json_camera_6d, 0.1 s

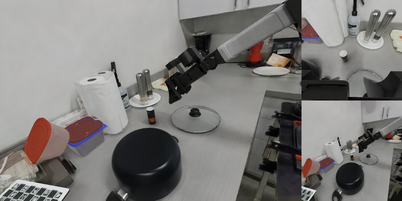R 116 -9 701, -57 43 70, 54 -44 71, 73. Camera 466, -13 -89 -44
{"arm": {"position": [0.116, -0.009, 0.701], "rotation": [-0.613, -0.790, -0.021, 0.543, -0.441, 0.715], "gripper": 0.073}}

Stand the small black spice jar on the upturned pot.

{"arm": {"position": [0.084, 0.008, 0.708], "rotation": [-0.598, -0.799, -0.065, 0.515, -0.446, 0.732], "gripper": 0.074}}
